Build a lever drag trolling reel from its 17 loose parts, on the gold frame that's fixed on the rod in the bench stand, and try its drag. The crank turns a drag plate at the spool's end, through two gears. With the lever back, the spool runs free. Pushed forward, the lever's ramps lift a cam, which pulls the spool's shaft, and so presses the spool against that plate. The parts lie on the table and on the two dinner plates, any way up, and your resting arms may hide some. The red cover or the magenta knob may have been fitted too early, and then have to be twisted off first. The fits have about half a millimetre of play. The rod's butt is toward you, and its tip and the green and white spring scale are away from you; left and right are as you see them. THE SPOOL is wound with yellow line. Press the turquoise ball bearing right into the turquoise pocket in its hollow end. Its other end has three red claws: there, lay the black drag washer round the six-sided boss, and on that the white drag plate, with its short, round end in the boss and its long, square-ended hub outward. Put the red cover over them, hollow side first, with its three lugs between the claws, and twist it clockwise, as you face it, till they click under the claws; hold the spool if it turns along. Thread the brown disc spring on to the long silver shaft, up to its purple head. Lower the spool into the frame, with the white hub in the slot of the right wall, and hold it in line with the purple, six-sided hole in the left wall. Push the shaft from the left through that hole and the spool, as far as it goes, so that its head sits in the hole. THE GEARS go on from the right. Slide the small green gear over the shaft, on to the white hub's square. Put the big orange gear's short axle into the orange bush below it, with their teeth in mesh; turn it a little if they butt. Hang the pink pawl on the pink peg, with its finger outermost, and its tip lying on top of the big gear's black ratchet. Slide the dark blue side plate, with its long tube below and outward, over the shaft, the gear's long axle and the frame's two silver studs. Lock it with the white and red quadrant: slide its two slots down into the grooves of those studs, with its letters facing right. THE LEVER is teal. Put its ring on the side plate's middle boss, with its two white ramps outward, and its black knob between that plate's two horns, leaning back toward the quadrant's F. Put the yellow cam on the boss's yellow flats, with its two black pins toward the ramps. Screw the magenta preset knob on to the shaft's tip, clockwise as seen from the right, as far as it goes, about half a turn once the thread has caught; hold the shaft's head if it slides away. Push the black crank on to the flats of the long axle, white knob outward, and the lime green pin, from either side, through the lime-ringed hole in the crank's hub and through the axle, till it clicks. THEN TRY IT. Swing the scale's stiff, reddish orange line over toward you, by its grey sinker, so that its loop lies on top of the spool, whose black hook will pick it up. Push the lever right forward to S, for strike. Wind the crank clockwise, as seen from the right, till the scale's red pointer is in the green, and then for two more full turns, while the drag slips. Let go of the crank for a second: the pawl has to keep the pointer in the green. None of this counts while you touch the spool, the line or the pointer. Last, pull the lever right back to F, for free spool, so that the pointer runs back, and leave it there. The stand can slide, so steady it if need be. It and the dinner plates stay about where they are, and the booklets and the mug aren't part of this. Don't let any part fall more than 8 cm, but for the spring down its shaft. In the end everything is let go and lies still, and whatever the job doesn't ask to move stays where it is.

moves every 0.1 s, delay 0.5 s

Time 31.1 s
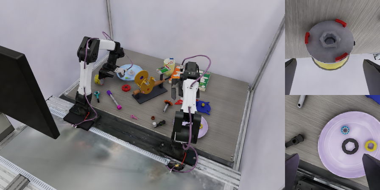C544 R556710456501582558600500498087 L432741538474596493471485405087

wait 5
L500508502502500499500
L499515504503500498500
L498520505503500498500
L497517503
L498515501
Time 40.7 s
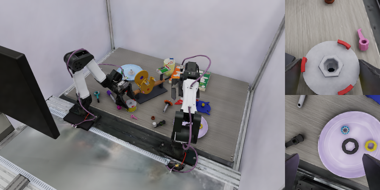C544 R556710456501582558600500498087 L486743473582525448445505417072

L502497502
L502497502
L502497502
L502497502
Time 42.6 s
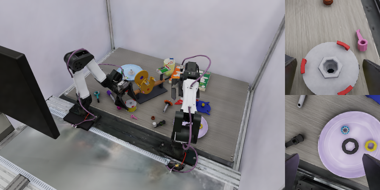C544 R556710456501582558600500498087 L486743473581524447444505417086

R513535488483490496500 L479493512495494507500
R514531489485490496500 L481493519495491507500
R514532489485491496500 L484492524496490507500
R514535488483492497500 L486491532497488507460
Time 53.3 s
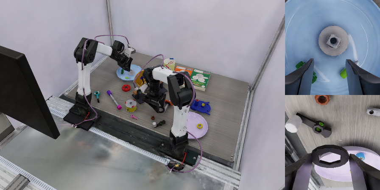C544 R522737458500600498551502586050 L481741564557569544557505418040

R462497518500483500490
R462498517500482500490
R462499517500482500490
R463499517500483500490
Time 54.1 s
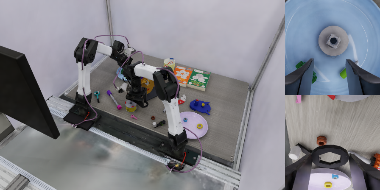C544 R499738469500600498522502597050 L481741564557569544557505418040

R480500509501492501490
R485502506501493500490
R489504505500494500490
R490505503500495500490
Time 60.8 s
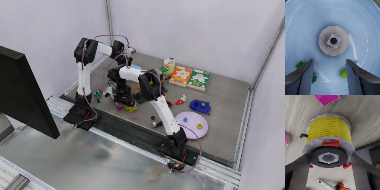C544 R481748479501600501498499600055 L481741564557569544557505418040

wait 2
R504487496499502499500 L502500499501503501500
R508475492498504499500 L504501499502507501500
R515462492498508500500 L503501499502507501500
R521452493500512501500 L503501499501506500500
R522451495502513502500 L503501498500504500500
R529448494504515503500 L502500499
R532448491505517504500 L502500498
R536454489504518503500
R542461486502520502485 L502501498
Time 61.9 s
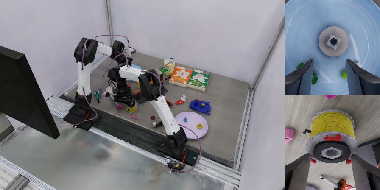C544 R483746477503600497501503600055 L482741564558569543554507416040

R543467486502520501485 L501502498
R540473485501519501489
R540475485502519501500
R541476486503520502500
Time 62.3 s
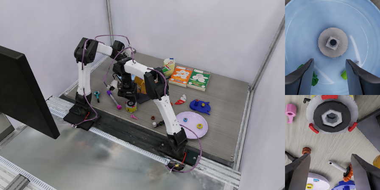C544 R492734476501600499515501599055 L482740564559569543553508415040

R537479487503518502500
R539482488504519502500
R540486488504520502500
R535490489504518502500
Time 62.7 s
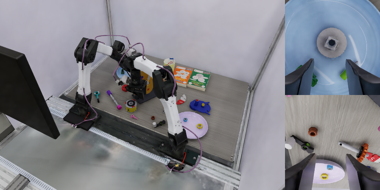C544 R504728473501600498532501595041 L482741564559569542552507415040

R536493492505519502500
R536496495506519502500
R533498495506517502500
R535501496506518502500
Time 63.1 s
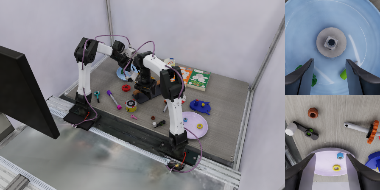C544 R517725469501600497548502588041 L482741564559569541552507415040

R535504497507518502500
R534505497507517502500
R535509497507517501500
R535511499508517501500
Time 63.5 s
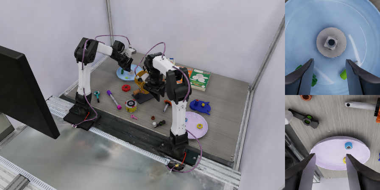C544 R530726465501600496563502577041 L482741564559569541552507415040

R535514498508517501500
R535516497507517500500
R534517497506517500500
R531517497505515500500
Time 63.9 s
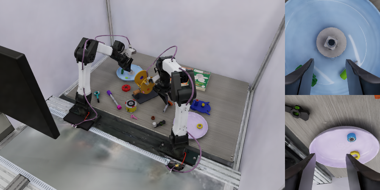C544 R541730462500600497576502565041 L482741564559569541552507415040

R523512499506512499500
R519510500506509499500
R515509501506507499500
R514508501505507499500
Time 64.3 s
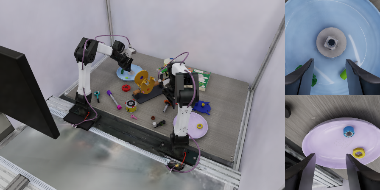C544 R553737458500600497586502551041 L482741564559569541552507415040

R514507501505507499500
R512505502505505499500
R509504502504504499500
R508503502504504499500
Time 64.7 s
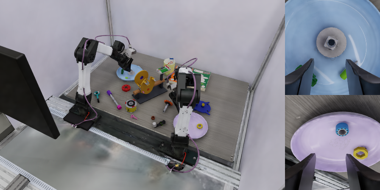C544 R559742456499600496591502541041 L482741564559569541552507415040

R508503502504503499500
R508504501503503499500
R508504501503503499500
R505502502503502499500
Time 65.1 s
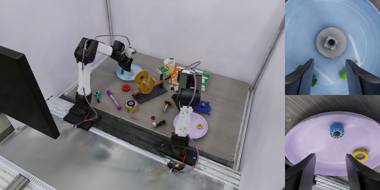C544 R563745455499600497593502536041 L482741564559569541552507415040

R504501503
R502500503
R502499503
R502499502
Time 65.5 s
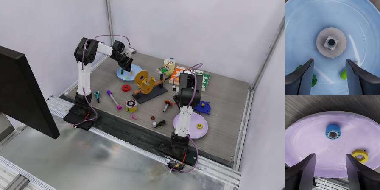C544 R565747454499600498595502533041 L482741564559569541552507415040

R502499502
R502499502
R501499501
R501498501
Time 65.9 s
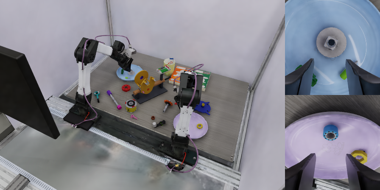C544 R565747454499600499595501532041 L482741564559569541552507415040

R500498501
R501497501
R501498501
R501498501
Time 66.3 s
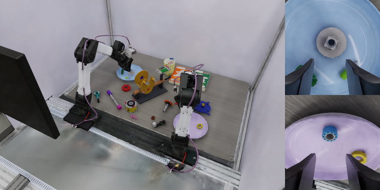C544 R566748455499600499595501532041 L482741564559569541552507415040

hold
hold
hold
L504505504501499500500
L508510507
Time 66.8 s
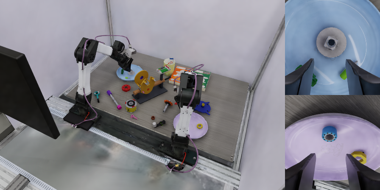C544 R566748455500600500595500532041 L482741564559569541552507415040

L511513510502499499500
L510512509
L509508509
L508504509
L508504509502499499500
L508507508
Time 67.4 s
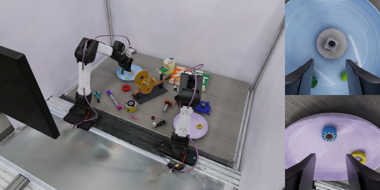C544 R566747455500600500595500532041 L483743564559569541551507415040

L508508507
L508505508
L508502509502499499500
L507498509
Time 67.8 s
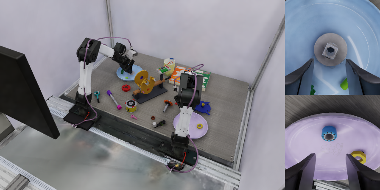C544 R566747455500600500595500532041 L485746565560569541551507414040

L506497509
L506495508
L506495508
L505495508
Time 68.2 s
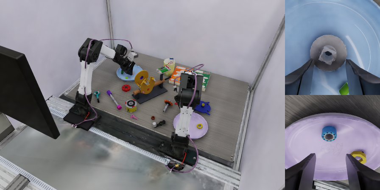C544 R566747455500600500595500532041 L486750565559570540551506414040

L505495508
L504495507
L503496505
L501498503
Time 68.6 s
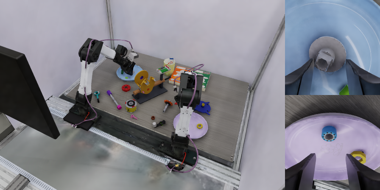C544 R566747455500600500595500532041 L486750565559570540551506414040

hold
hold
hold
L500500500500500501461
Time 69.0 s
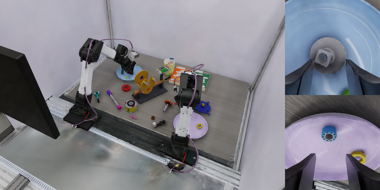C544 R566747455500600500595500532041 L487749567559569542552507415040

L500500500499500501461
L500500500499500500463
L500501498499500500463
L499502496499500501463
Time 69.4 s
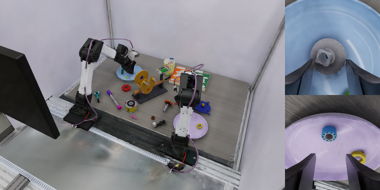C544 R566747455500600500595500532041 L487749567559569542552507415040

L499502496
L499503496
L498502496
L498502497
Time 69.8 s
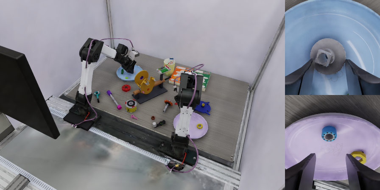C544 R566747455500600500595500532041 L488749568559568543552508415038

L498502497
L498502497
L498501498
L499501498
L499501498
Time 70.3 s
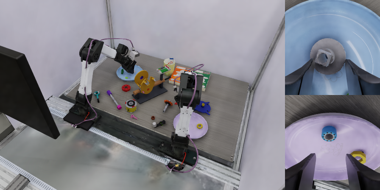C544 R566747455500600500595500532041 L488749568559568543552508415038

L499501498
L499501498
hold
L499500499500500500514
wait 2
L500498501500500499490
L501496503501500499488
L501496502501500499491
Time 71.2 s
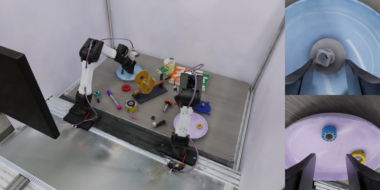C544 R566747455500600500595500532041 L488749567559569542552508415038

L501496502
L501496502
L501496502
L491480495
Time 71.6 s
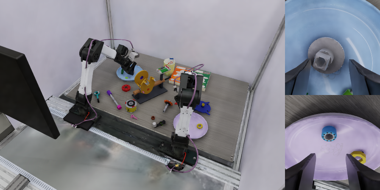C544 R566747455500600500595500532041 L487750566558570542552507415040

L480463488
L481465487
L486475491
L493495495
L496513493495503502500
L496515493495503502500
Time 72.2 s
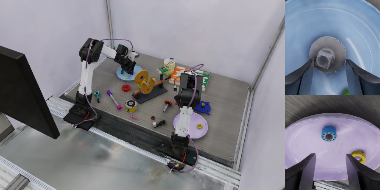C544 R566747455500600500595500532041 L486748565558570542552507415039

L497514494496503502500
L497513496497502502500
L498512497498501502500
L499509498
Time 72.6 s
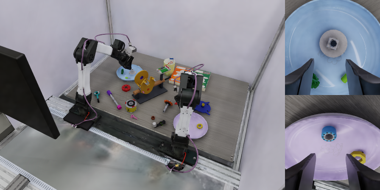C544 R566747455500600500595500532041 L484737565560566545554509416039

L499505499
hold
L500498501
hold
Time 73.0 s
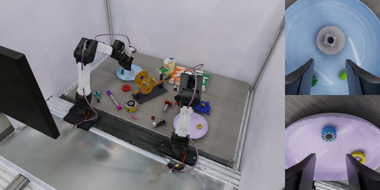C544 R566747455500600500595500532041 L483740564560568542552508415039

L500498501
hold
hold
hold
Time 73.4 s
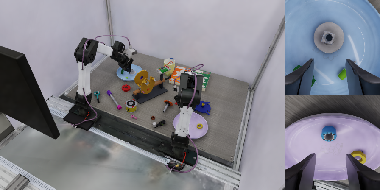C544 R566747455500600500595500532041 L483741563559569542552507415039

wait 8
L502499504499498500500
L503498506498495500500
L505498508497493500500
L505498508497493500500
L505497508498495500500
L504497506498497500500
L504497505
L505496505
L505497505
L504497504
L502499502
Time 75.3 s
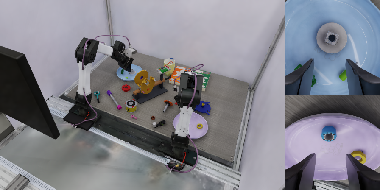C544 R566747455500600500595500532041 L482741564557570543556506417039

hold
hold
hold
hold
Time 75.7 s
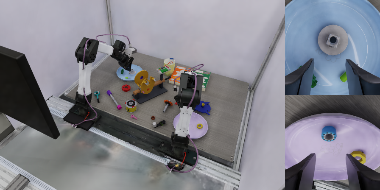C544 R566747455500600500595500532041 L483740566557570543557505418039

hold
hold
hold
L505505505502500499500
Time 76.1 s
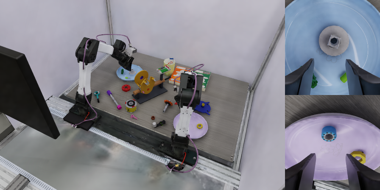C544 R566747455500600500595500532041 L483741566556571543557504418039

L510509509503499498500
L513512511504499498500
L511507511505499498500
L509503510505499498500
L507501509505499498500
L507503508504500498500
L507506506
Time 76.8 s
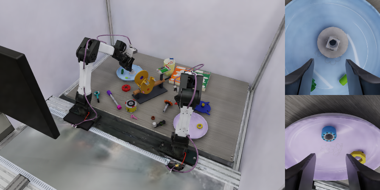C544 R566747455500600500595500532041 L485744566556571543557504418039

L506507505
L506506505
L506505505502500498500
L505502505
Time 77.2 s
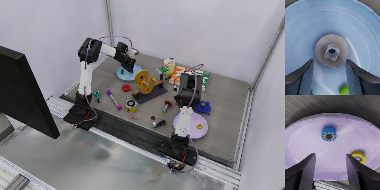C544 R566747455500600500595500532041 L487746567556570544557506418039

L503500504
L503499503
L502499503
L502499503
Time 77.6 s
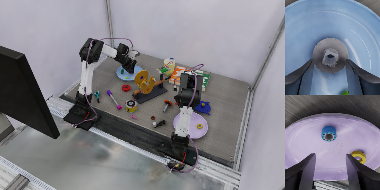C544 R566747455500600500595500532041 L488749568556570544557506418039

L502499503
L502499502
L501499502
hold
hold
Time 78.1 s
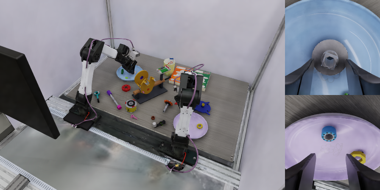C544 R566747455500600500595500532041 L489749568556570544557506418039

hold
L500502498
L499502498
L499502498
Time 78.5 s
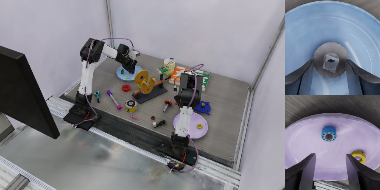C544 R566747455500600500595500532041 L489749569557568545557506418039

L499502498
L499502498
L499502498
L499502498
L499502498
L499502498
L499502498
L499502498
L499502498
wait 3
L501499500500500500461
L500499500500500500461
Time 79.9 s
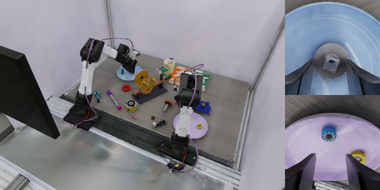C544 R566747455500600500595500532041 L489749569557569545557506418039

L500499500500500500475
L500499500500500500480
L500499500500500500480
L500499500500500500480
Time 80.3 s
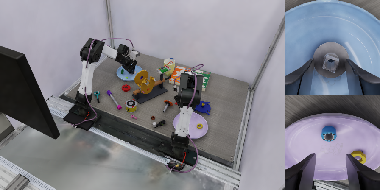C544 R566747455500600500595500532041 L489749569557569545557506418026

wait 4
L499488493499504501490
L497475485497507502490
L492462469498514502490
L487449457500519501490
L488446454503522499490
L488456450503523499490
L488474449501522501490
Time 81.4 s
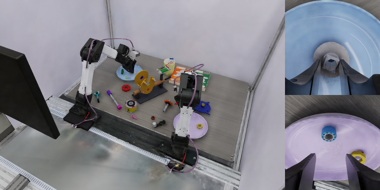C544 R566747455500600500595500532041 L489749568557570543556505418022

L488488447499522502490
L489491445498522502490
L492487447499521501490
L495484447501521500490
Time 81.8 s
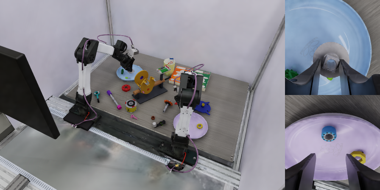C544 R566747455500600500595500532041 L486734555564568534542505410022

L497485446501521499490
L498488445501521500490
L499491445500521500490
L501493445500521500490
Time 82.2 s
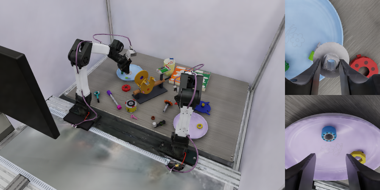C544 R566747455500600500595500532041 L482732541568570521527504404022

L501495446500520500490
L502497445500519499490
L503498445500519499490
L504499447499518499490
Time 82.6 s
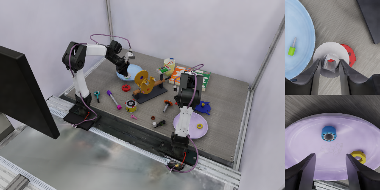C544 R566747455500600500595500532041 L480728527571570511510505401022

L507500448500518499490
L508501449500517499490
L508503450500517499490
L508504452500516499490
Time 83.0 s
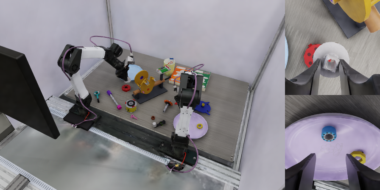C544 R566747455500600500595500532041 L481727511572570499493506400022

L508505456500515499490
L508506461500513499490
L508504468500511498490
L506506477500507498490
